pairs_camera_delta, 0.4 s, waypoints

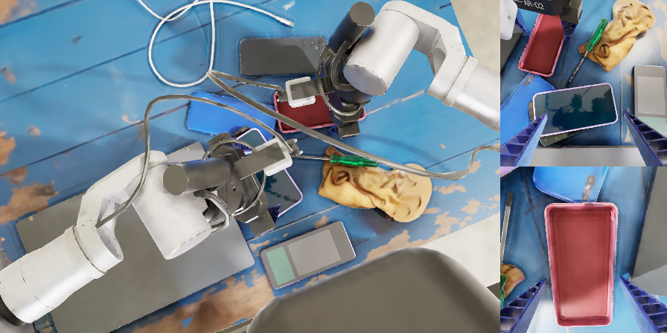R 142 -117 1012, -22 19 96, -18 -97 15, 98. L 23 20 897, 50 -10 86, 44 88 -15, 102. Camera 997, 0 -16 -99

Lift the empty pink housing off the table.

R: position x=+0 y=+0 z=+1 rotation rx=+0.0 ry=+0.0 rz=-0.3 grip=-54 | L: position x=-18 y=-32 z=-5 rotation rx=+0.2 ry=-0.3 rz=-2.1 grip=+1
